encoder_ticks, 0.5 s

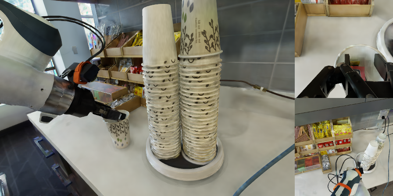R joints -62 -36 51 -164 122 149 68, 437 -131 117, 76 -4 -64, -5 -100 0, 46. Camera 201 -502 341, 67 64 -38, 65 -75 -11
1342,1643,2633,179,3442,3743,2817,46

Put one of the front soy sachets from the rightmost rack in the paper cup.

1425,1563,2541,168,3260,3751,2999,46
